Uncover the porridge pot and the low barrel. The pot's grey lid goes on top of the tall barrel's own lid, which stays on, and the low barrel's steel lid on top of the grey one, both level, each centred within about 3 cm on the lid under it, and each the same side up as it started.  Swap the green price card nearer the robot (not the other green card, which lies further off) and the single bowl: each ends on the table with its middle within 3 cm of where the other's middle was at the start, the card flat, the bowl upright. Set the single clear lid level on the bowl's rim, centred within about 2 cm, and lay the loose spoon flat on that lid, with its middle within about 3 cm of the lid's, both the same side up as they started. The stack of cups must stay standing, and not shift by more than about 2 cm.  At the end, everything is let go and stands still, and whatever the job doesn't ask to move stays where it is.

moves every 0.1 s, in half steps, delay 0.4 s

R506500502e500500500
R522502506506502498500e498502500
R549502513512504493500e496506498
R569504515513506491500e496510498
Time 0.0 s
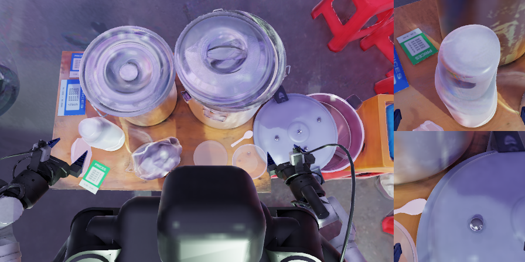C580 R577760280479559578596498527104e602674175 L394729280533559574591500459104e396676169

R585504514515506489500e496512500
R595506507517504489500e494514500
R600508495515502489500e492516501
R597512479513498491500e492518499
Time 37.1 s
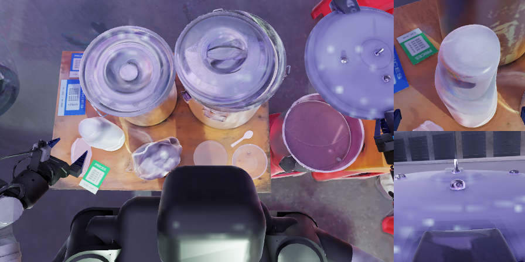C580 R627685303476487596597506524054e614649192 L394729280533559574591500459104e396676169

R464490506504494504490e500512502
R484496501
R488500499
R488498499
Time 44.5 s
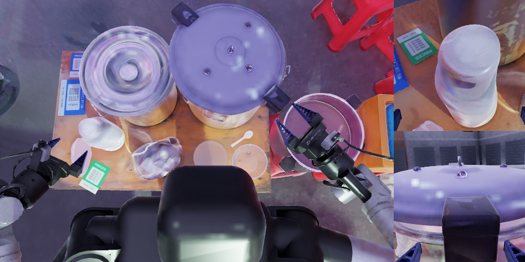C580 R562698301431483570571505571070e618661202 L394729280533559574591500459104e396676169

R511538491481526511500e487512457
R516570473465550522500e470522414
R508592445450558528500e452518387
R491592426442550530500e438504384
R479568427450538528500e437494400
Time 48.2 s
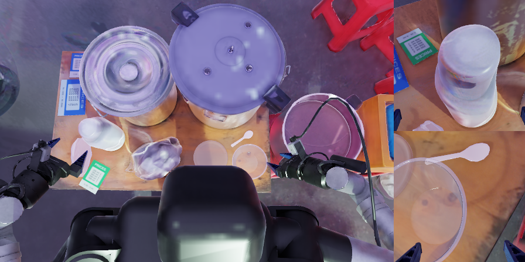C580 R570764271447577535580532551070e617664201 L394729280533559574591500459104e396676169

R455540523500498502500e485556521
R479518509e493526511
R494504504
hold
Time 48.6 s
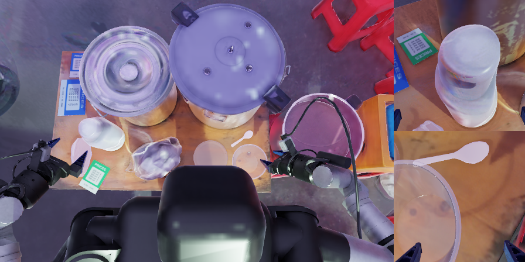C580 R565775275449578535581531550070e615675203 L394729280533559574591500459104e396676169

hold
hold
hold
R500500500500500500460
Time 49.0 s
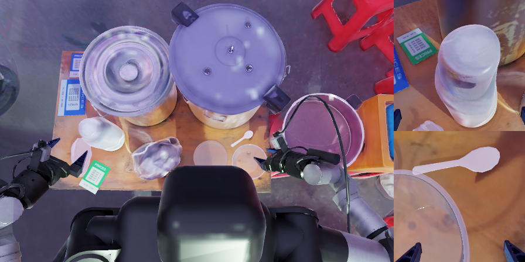C580 R561779277448578535580531550070e614681205 L394729280533559574591500459104e396676169

R500500500500500500460
R500500500500500500460
R500500500500500500460
R500500500500500500472
R500500500500500500489
hold
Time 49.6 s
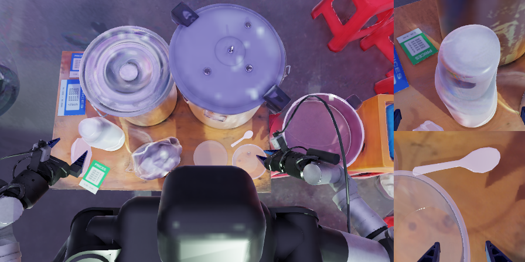C580 R561779277448578535580532550034e614681205 L394729280533559574591500459104e396676169

hold
hold
hold
hold
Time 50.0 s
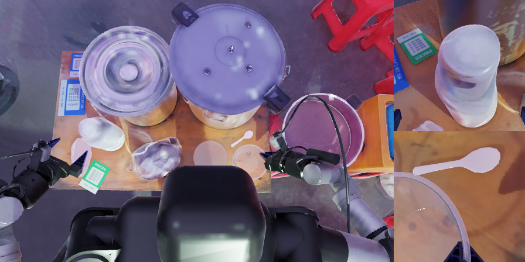C580 R561779277448578535580532550003e614681205 L394729280533559574591500459104e396676169

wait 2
R504498502500502500498e498502494
R519494507500506502498e495506484
R539488513500514502498e490508473
R565484514500520500498e485510459
R585478508500524500498e480510449
R604472499500530500498e476506442
R617468488500532500498e474502438
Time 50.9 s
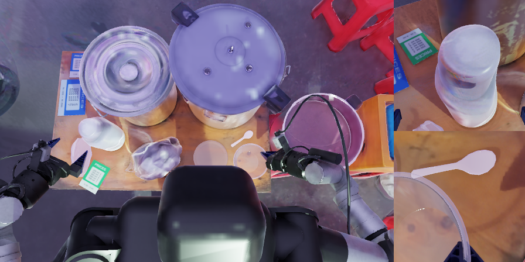C580 R563778278448577536581532548003e613682203 L394729280533559574591500459104e396676169

R622464471500532500498e472498438
R620462462500530498498e470494442
R605464455500526496498e472492448
R583470460500520496498e477492459
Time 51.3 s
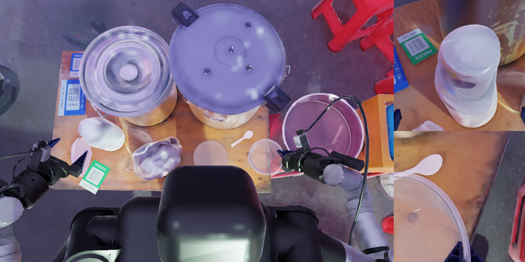C580 R580773279454577545588533533003e609684193 L394729280533559574591500459104e396676169

R552480472500512498498e486494475
R521490489e495496490
R506498496
hold
